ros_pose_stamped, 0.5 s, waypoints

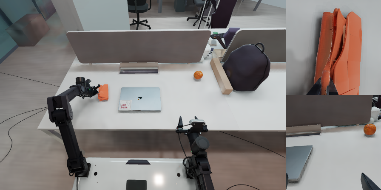R 246 -294 175, 100 4 -4, 4 -99 -9, 88. L 541 340 51, 56 -25 -79, 28 -84 47, 9. Camera -120 -54 863, 62 3 -79, 1 -100 -2
right_pose: {position: {x: 0.2457, y: -0.2935, z: 0.1748}, orientation: {x: -0.721, y: 0.020, z: -0.691, w: 0.047}}
right_gripper: {position: 0.0882}
left_pose: {position: {x: 0.5406, y: 0.3398, z: 0.0508}, orientation: {x: 0.923, y: 0.209, z: 0.259, w: 0.194}}
left_gripper: {position: 0.0092}

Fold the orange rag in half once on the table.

right_pose: {position: {x: 0.2457, y: -0.2935, z: 0.1749}, orientation: {x: -0.721, y: 0.020, z: -0.691, w: 0.047}}
left_pose: {position: {x: 0.5505, y: 0.3621, z: 0.0519}, orientation: {x: 0.908, y: 0.206, z: 0.301, w: 0.207}}
left_gripper: {position: 0.0000}
